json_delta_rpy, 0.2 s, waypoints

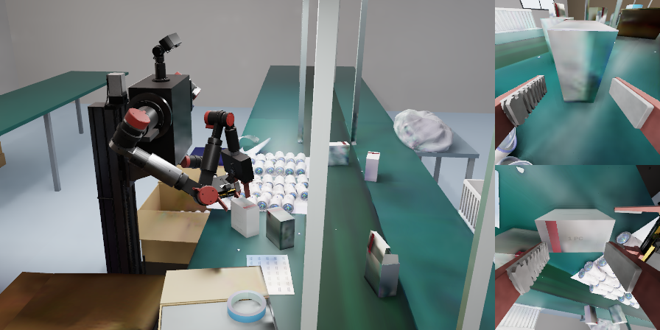R 331 -141 167, 15 13 -98, -64 77 1, 61. L 288 -69 73, 60 -72 -34, -77 -63 -1, 70. Camera 530 -1771 871, -10 93 -34, 99 11 0

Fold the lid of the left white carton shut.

{"done": true}
